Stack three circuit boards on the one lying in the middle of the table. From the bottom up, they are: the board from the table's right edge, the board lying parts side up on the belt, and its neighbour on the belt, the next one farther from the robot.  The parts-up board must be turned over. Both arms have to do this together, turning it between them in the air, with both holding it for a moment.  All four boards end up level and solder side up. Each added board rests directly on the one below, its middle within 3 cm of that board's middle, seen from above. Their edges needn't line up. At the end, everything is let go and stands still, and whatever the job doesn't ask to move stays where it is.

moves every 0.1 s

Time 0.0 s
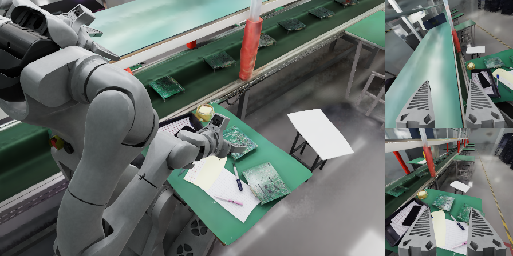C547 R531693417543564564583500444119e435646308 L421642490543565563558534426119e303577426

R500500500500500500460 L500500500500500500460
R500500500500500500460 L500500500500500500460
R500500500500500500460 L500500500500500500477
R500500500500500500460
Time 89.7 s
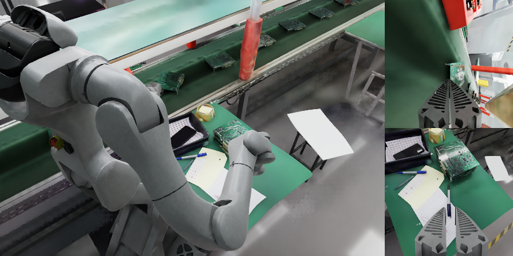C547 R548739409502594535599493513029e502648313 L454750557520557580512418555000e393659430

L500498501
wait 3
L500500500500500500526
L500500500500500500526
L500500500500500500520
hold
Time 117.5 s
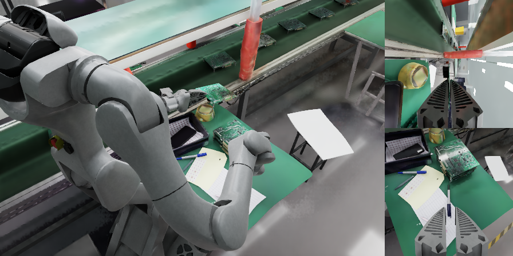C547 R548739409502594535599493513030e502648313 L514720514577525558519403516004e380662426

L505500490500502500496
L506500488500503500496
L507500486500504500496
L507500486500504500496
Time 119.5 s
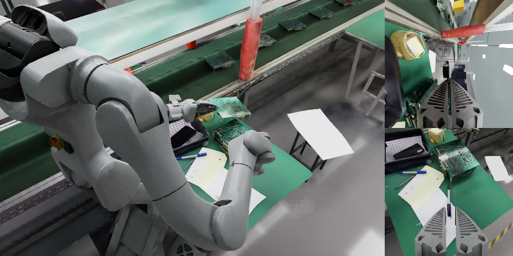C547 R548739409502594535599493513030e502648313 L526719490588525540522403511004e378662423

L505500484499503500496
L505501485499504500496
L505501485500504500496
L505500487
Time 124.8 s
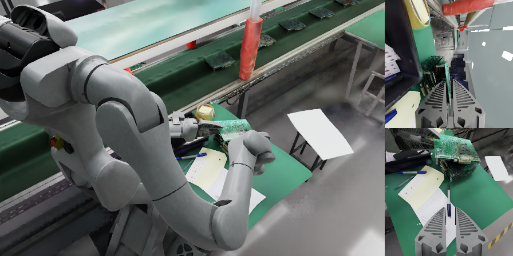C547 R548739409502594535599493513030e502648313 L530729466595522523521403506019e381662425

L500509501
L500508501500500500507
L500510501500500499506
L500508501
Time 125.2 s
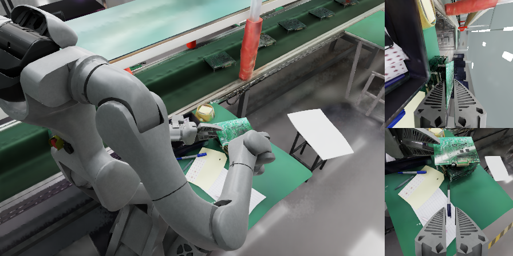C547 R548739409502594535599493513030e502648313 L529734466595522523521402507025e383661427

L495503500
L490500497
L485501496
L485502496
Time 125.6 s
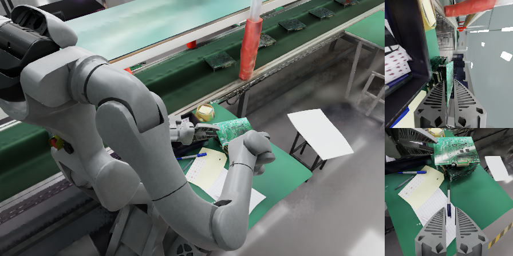C547 R548739409502594535599493513030e502648313 L526733465595521524520402506025e380662426

L487503495
L490503496
L492498497
L493492497
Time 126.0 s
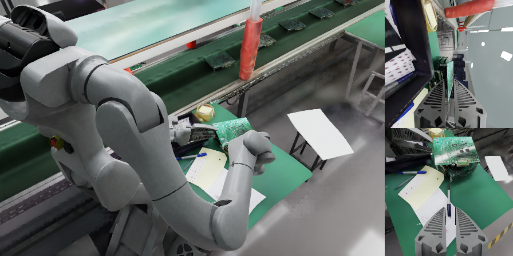C547 R548739409502594535599493513030e502648313 L523732464595521524520402506025e376662423

L494488497
L493489497
L493489496
L493489496
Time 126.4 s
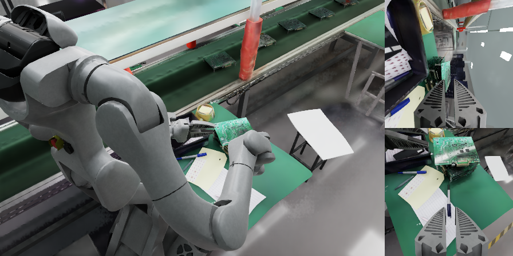C547 R548739409502594535599493513030e502648313 L521726464595521524520402506025e371662421

L495493497
L497499498
L499502498
L499502499
L499502499
L499502499
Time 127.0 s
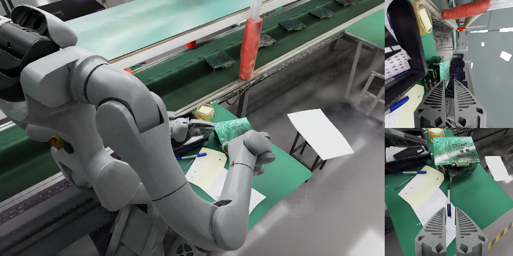C547 R548739409502594535599493513030e502648313 L520725463595521523521402506025e368662419

hold
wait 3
L495495498e492500494
L482481495e477499481
L471472491e464496471
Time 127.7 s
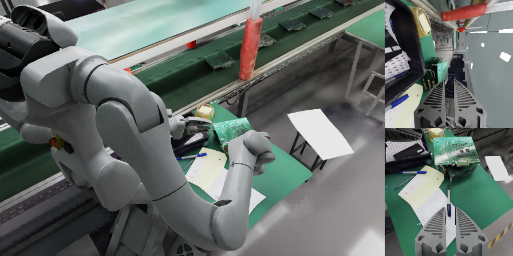C547 R548739409502594535599493513030e502648313 L516720464595521524520402507025e364662416

L473477488e469495474
L486491490e484497486
L496499495
hold
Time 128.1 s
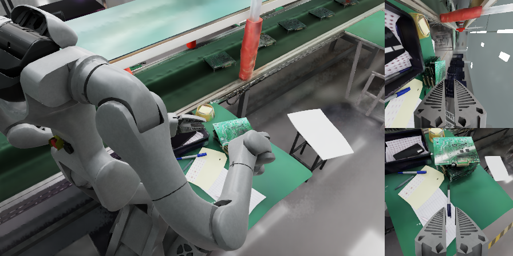C547 R548739409502594535599493513030e502648313 L510715461595521523520402507025e357661410

hold
hold
hold
hold
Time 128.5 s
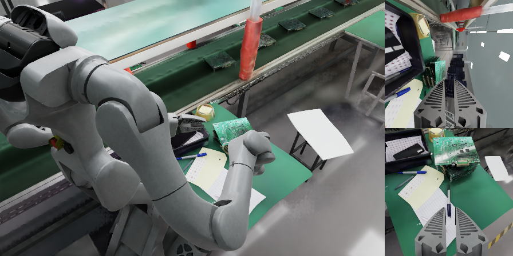C547 R548739409502594535599493513030e502648313 L510716461595522523521402507025e357661410

hold
hold
hold
hold
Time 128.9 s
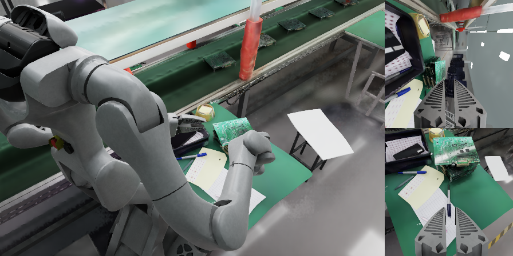C547 R548739409502594535599493513030e502648313 L510716461595522523521402507025e357661410

hold
hold
hold
hold
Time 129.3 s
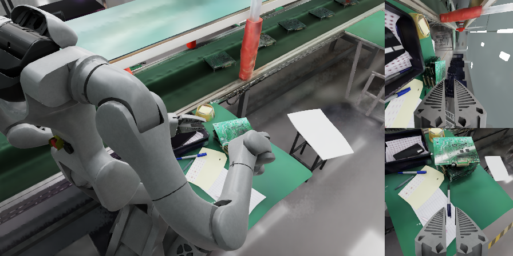C547 R548739409502594535599493513030e502648313 L510716461595522523521402507025e357661410

done
